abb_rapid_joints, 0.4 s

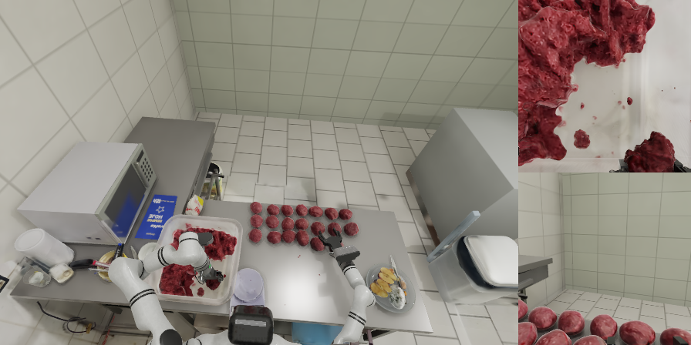R joints 11 116 -53 -86 -112 -53 118, 524 -326 137, 93 25 -28, 26 -96 3, 66. L joints -58 -65 101 111 81 109 -260, 258 175 174, 0 -9 -100, 4 -100 9, 49. Camera -41 -12 1200, 65 3 -76, 7 -100 2
T_ROB_R: MoveAbsJ [11.4,116.4,-52.9,-85.6,-111.7,-52.9,118.1], vmax, fine, tool0;
T_ROB_R: g_MoveTo 65.6;
T_ROB_L: MoveAbsJ [-58.4,-65.0,100.8,110.7,81.5,109.2,-259.8], vmax, fine, tool0;
T_ROB_L: g_MoveTo 48.9;

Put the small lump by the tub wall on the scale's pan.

T_ROB_R: MoveAbsJ [11.0,113.3,-54.3,-87.5,-112.7,-57.9,120.2], vmax, fine, tool0;
T_ROB_L: MoveAbsJ [-62.8,-67.9,103.1,107.5,82.4,109.3,-254.0], vmax, fine, tool0;
T_ROB_L: g_MoveTo 46.0;
